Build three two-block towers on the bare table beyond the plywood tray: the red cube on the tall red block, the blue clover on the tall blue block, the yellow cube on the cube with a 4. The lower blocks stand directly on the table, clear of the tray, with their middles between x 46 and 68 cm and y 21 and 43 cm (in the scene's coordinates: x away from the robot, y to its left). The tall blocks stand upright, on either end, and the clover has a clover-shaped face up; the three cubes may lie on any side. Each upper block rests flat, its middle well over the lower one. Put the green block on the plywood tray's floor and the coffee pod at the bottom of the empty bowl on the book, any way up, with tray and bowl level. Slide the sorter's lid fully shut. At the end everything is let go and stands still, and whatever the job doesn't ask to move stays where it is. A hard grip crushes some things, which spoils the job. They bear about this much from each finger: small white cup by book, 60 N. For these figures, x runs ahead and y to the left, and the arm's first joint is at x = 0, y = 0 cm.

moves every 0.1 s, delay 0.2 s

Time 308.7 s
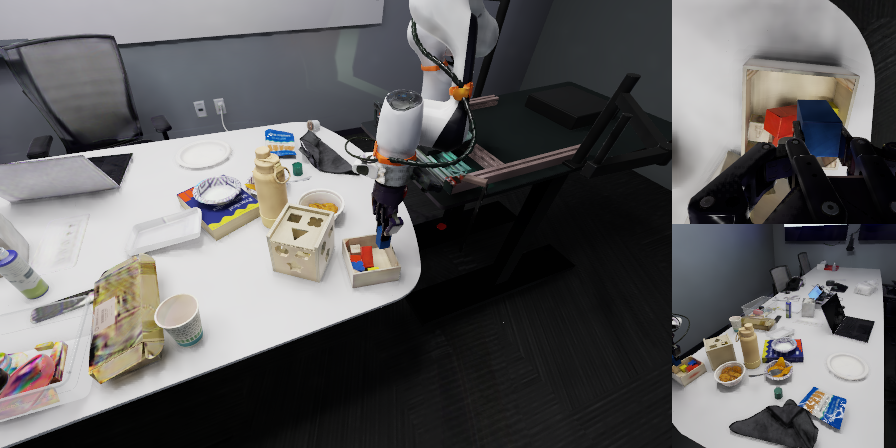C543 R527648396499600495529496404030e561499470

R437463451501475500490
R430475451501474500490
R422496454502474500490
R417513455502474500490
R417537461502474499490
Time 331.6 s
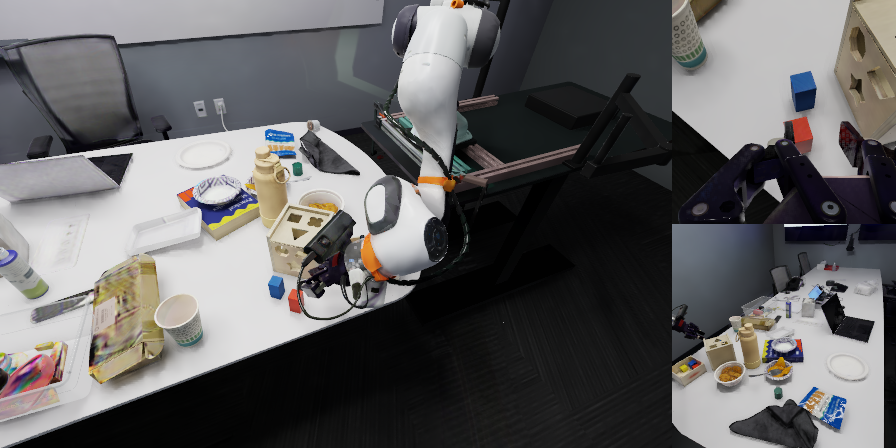C543 R480653366436570533555511583044e555544442

R519481514482537502500
R520482514482537501500
R521483515482537501500
R522486518483538501500
R524488520483538501500
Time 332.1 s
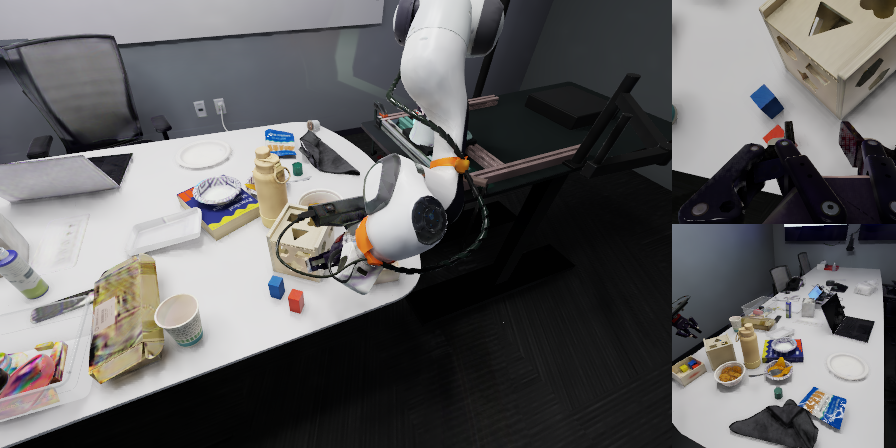C543 R487645371452577542584526547044e556538444

R526492522483538501500
R527494523483538501500
R527498522482537501500
R526502521482537502500
R525506520482537502500
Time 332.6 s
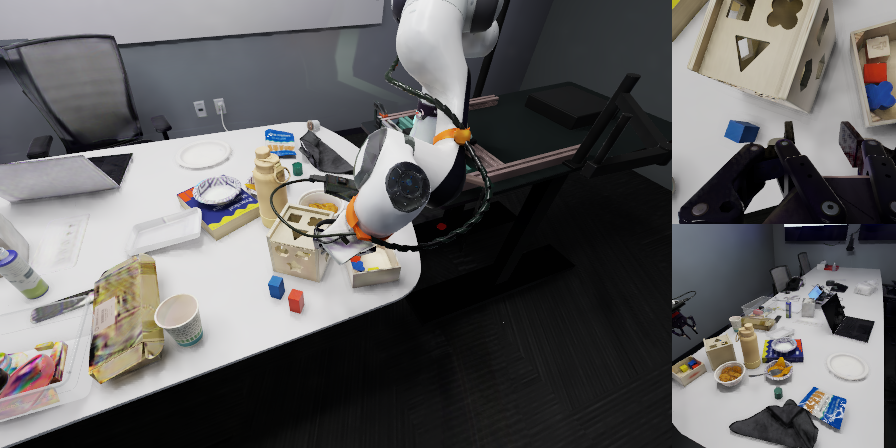C543 R496641377472586543595531499044e554529448

R525510520482537502500
R524514519481537502500
R522517518481538502500
R519519517481538501500
R517520516482538501500
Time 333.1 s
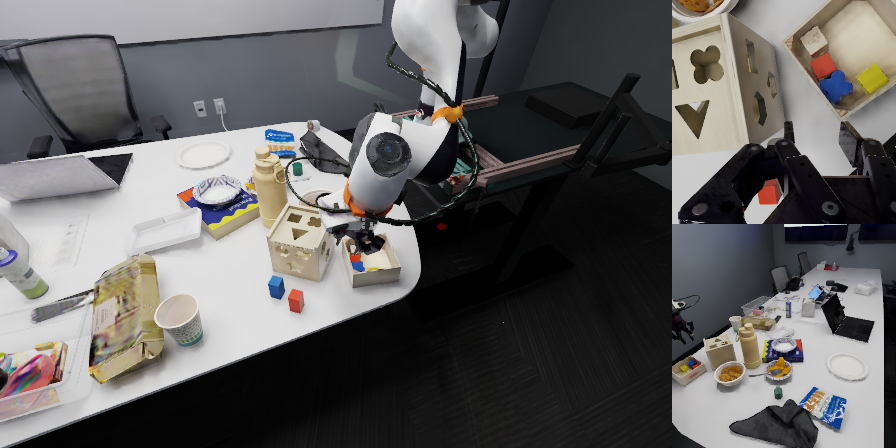C543 R505645383489594532583527451044e553518455

R514522514482538501500
R512523512482538502500
R510524510483538502500
R508524510483538502500
R505520508485533502500
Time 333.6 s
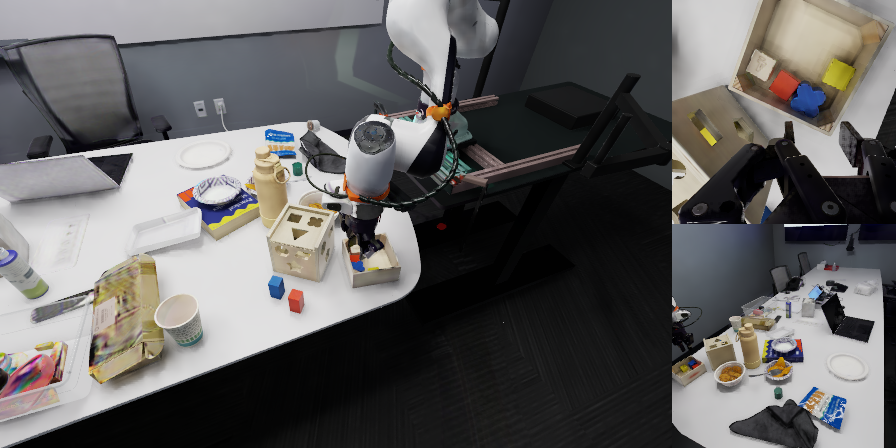C543 R512654387499599514552512415044e552513459

R502515507488527502500
R499507504492518501500
R497501502495511501500
R495498499497507501500
R495497498498505501500
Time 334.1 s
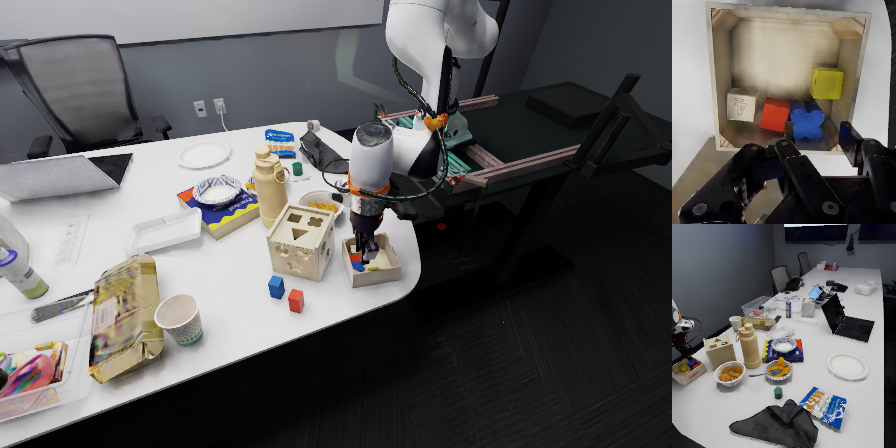C543 R515662390501600499522499402044e552512460

R495497498498504501500
R495498498498503501500
R496499499
R497500500
R498500500
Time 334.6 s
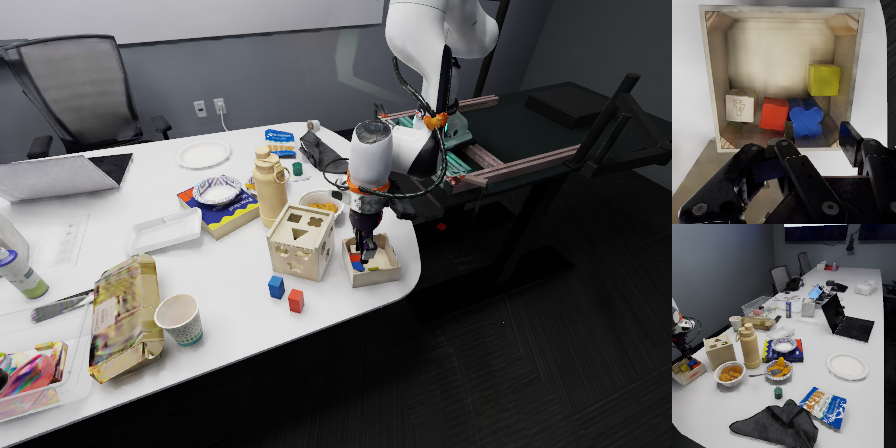C543 R514661389500600497518497402044e552511461

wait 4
R500503500
R500506500
R500507500
R500510500501500500500
R500512499
R499513498
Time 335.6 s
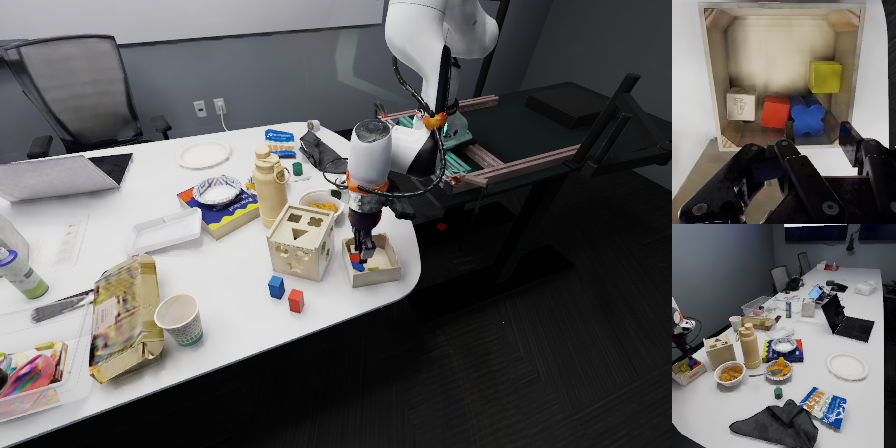C543 R514661390500600496517497401044e552511461

R499515498
R499517497502500500500
R499516496
R498517494
R497517493
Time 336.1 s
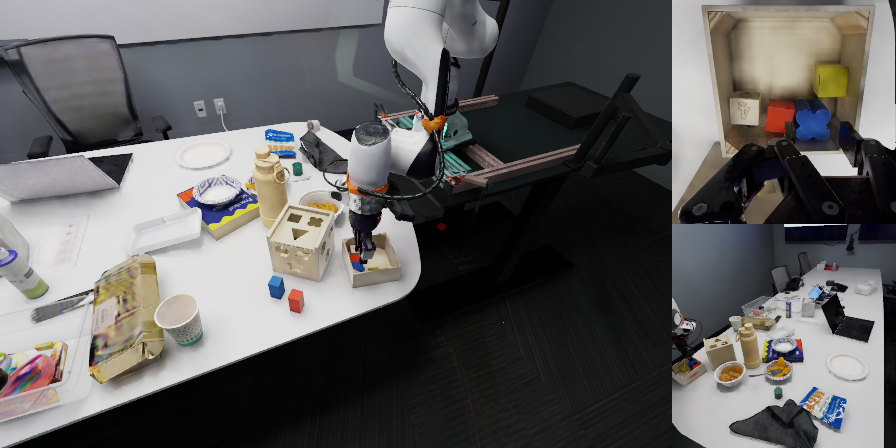C543 R514663391500600498517498401044e552512460

R497516492
R496517492
R496517491
R496516491501499501500
R497517491
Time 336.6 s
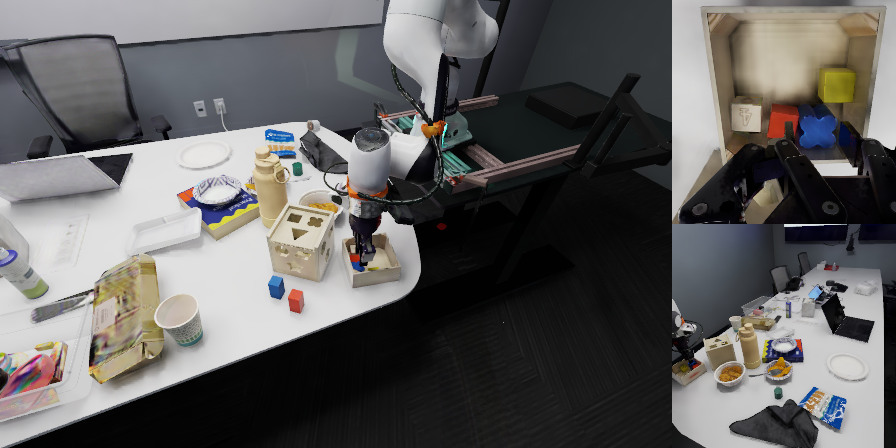C543 R515666392501600498516498401044e551514459

R497518491502499500500
R497517492
R496517492
R496516493
R496513493
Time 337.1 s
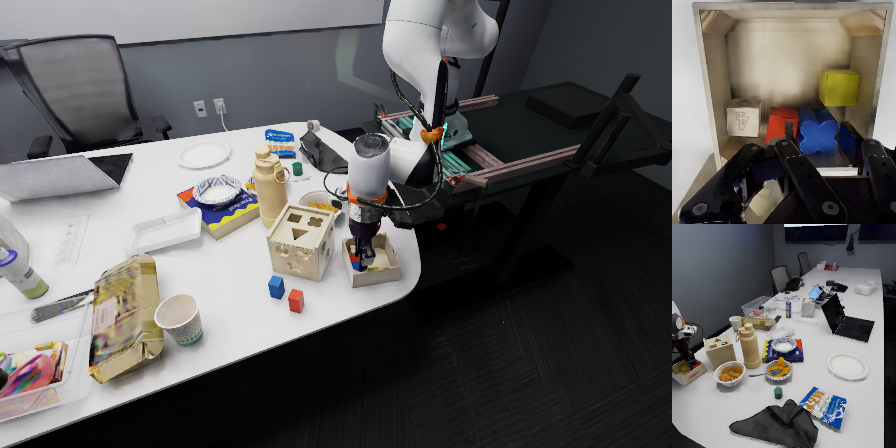C543 R515669391501600499517499401044e551516457

R497511493
R497510493
R497509493
R497509494
R498508495
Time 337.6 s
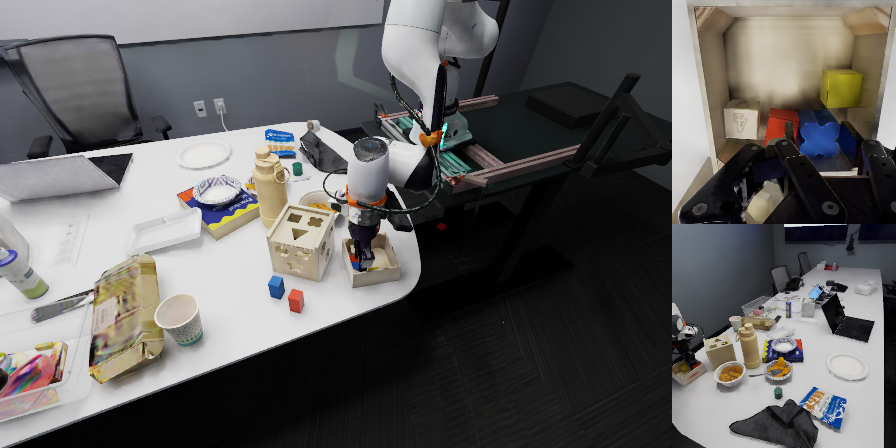C543 R514671391501600499517499401044e550518456

R499506497
R499503498
hold
hold
R500498501
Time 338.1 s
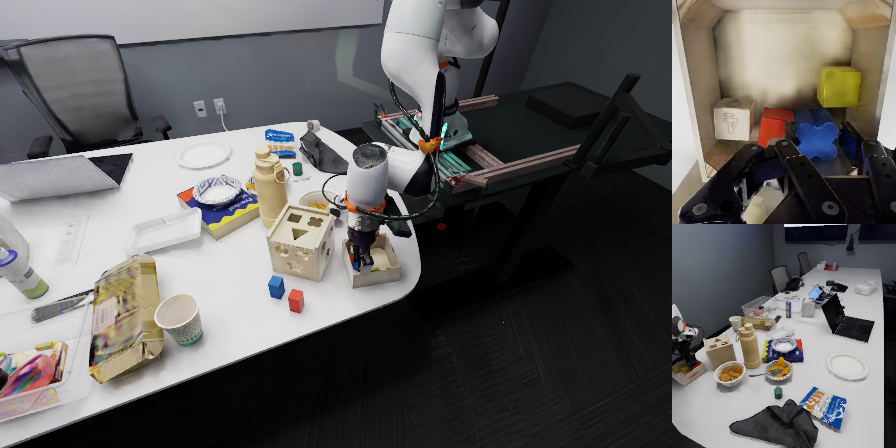C543 R514673389501600500517500401044e550520455

R501498501
R501499502
R501499502
R501499502
R501499502
R501499502
R501499502
R501499501
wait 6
R500499501500500500460
R500499501500500500460
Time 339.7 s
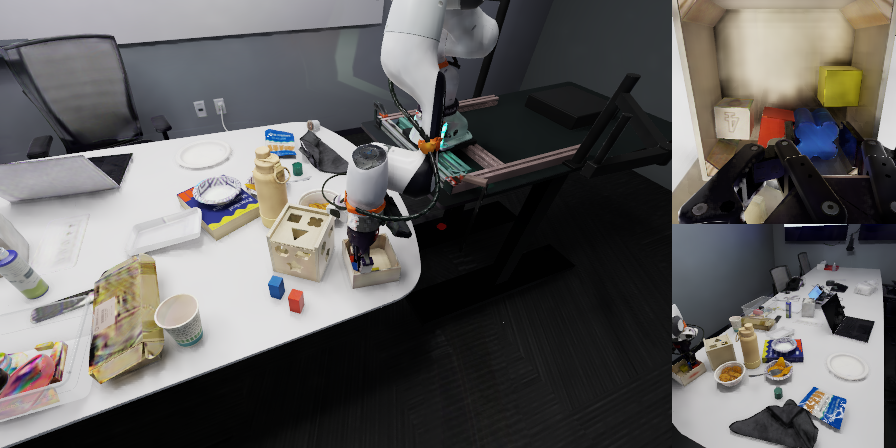C543 R514673389501600500517500401044e550520455

R500499501500500500460
R500499501500500500464
R500499501500500500464
R500499501500500500464
hold
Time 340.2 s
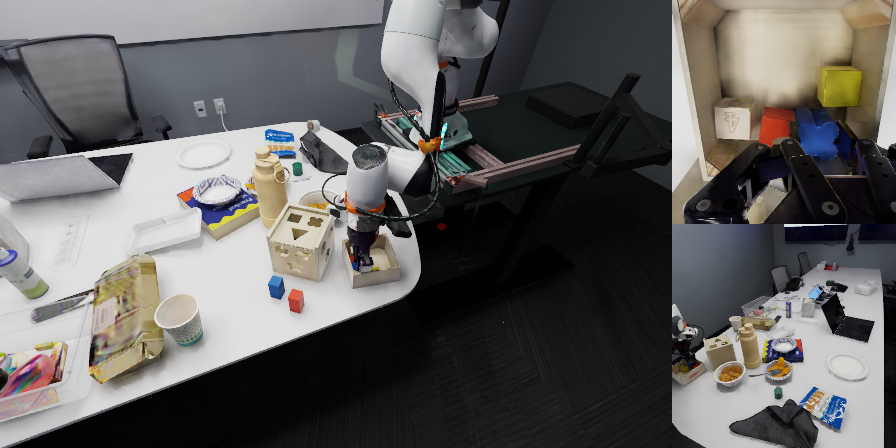C543 R514673389501600500517500401037e550520455

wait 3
R503493503
R507487505
R507475505499500501490
R506466503497500502490
R504459502496500502490
R502456502496500502490
R496457496497497502490
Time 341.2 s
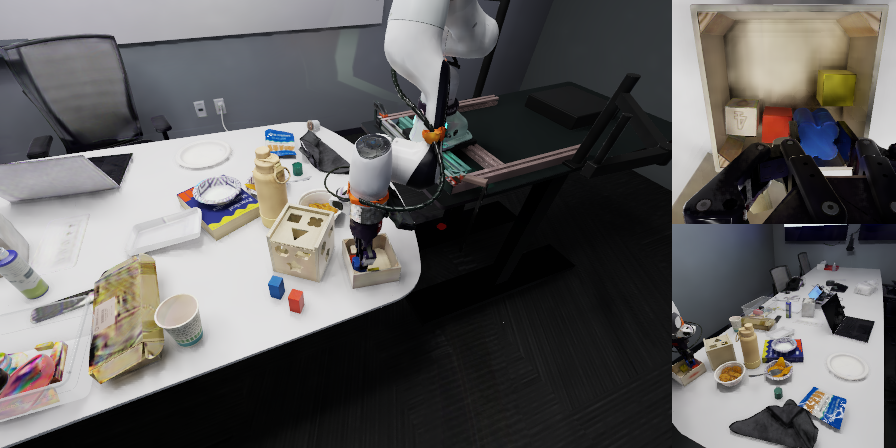C543 R515667390500600499517499402037e552515458

R492459491498493502490
R480458478499483501490
R469456467500474500490
R453457456501467500490
R440459449501464499490
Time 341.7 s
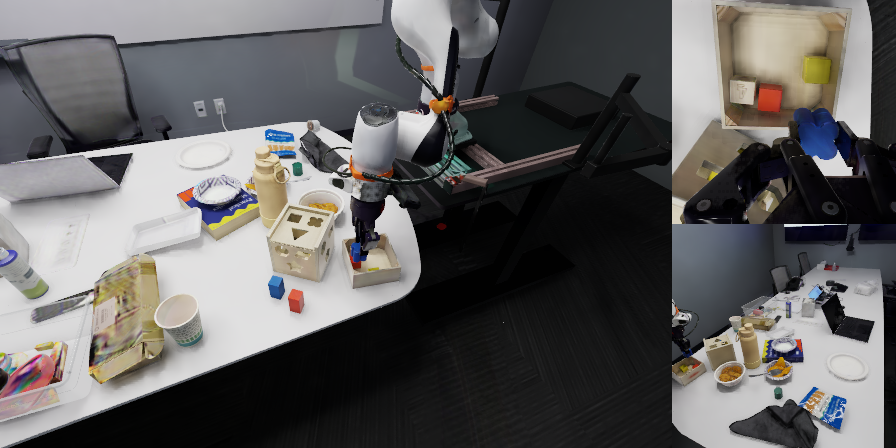C543 R513650387497600496526497403037e554506464

R427474452501462499490
R418490454501461499490
R415516466501461499490
R414535476501461498490
R424547486501464498490
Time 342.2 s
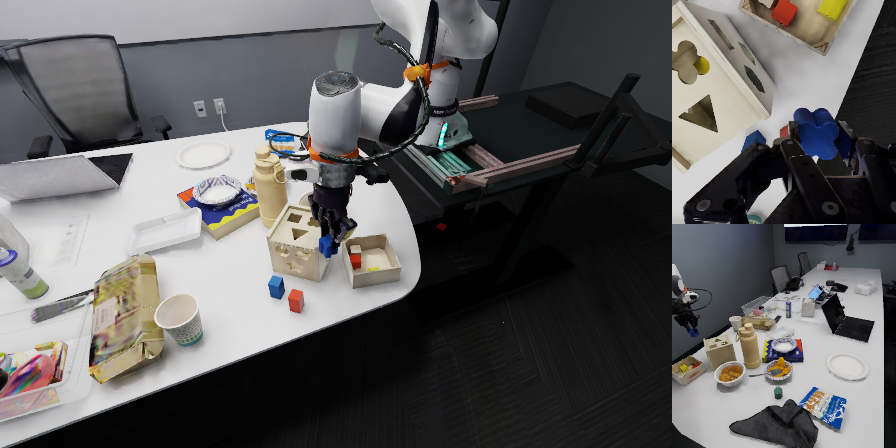C543 R491633376497600499564501423037e547510466

R433551492500468498490
R447546494499473498490
R458539494499477498490
R470529492498482498490
R477522491498487498490
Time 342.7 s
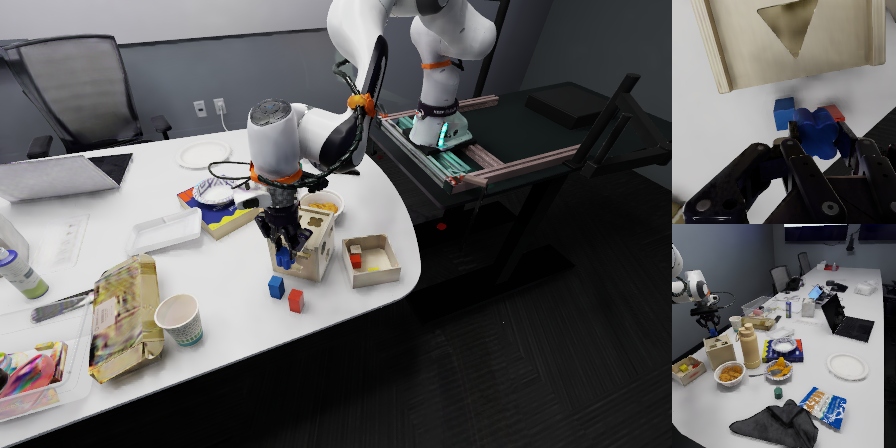C543 R467646378498600502589502454037e533527463

R485515490498491499490
R490511489498494499490
R493508489498496499490
R495507489497497498490
R495508490497497499490
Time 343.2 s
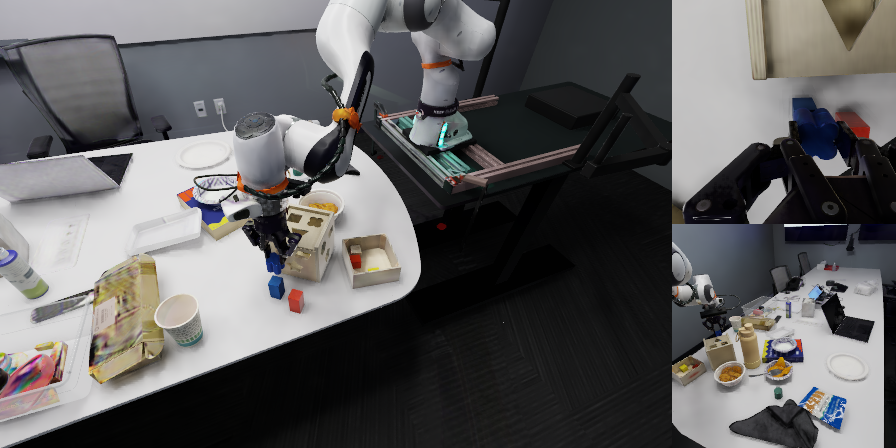C543 R461651379498600502594502465037e529534463

R495508491498498499490
R494508492
R494504493
R496501495
R498498497
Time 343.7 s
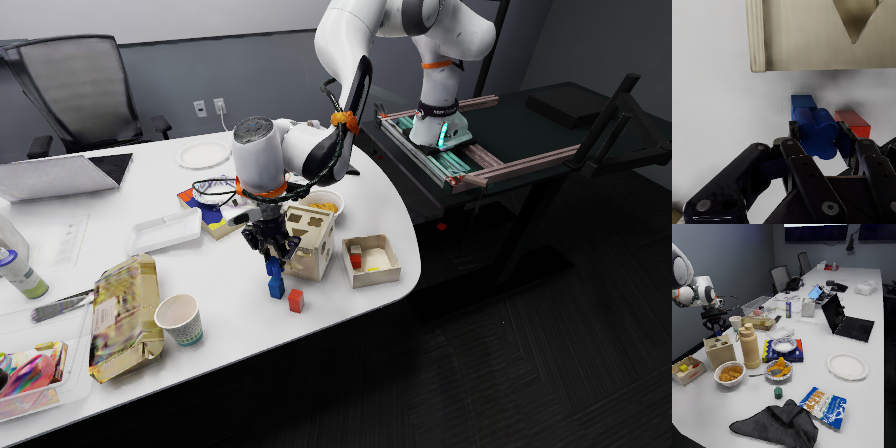C543 R461653377499600501595501467037e529536462

R500497499
R501497500
R502498501
R502499501
R502499501
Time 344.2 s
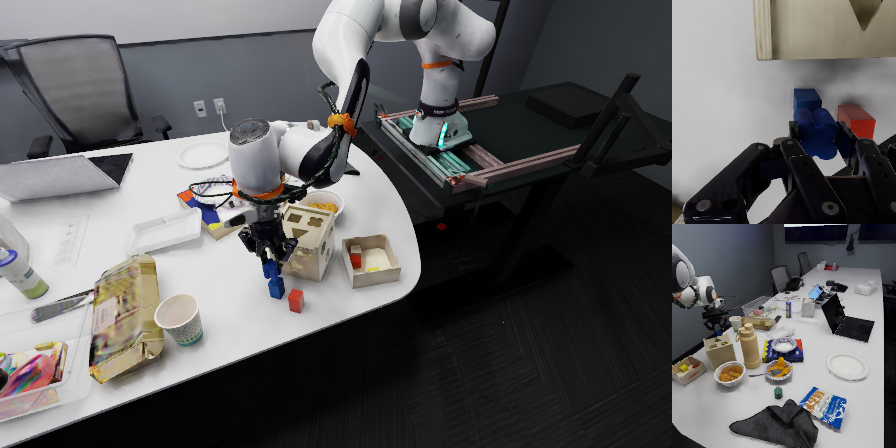C543 R460653376499600500595501468037e528538462

R502499501
R502499501
R502499501
R502499501
R502499501
R502499501
R502499501
R502499501
R501499502
R501499502
R501499502
R500499502
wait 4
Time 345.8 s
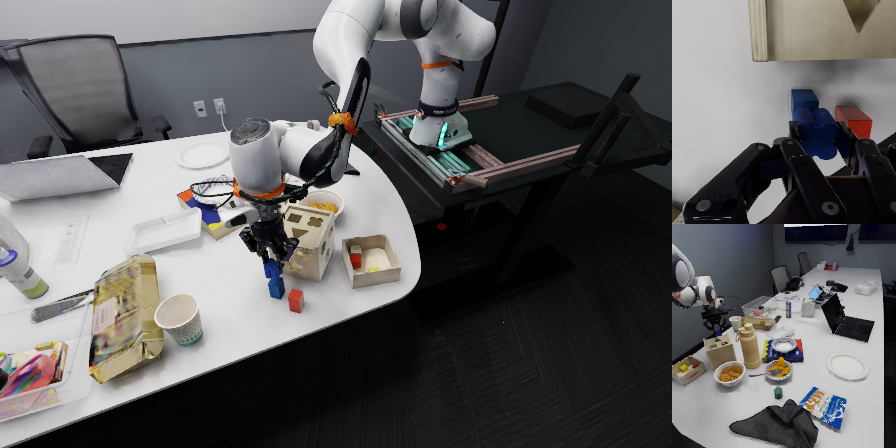C543 R460653376500600500595501468037e528537462

hold
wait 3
R500503500
R500506501
R500509501
R500511501500499500490
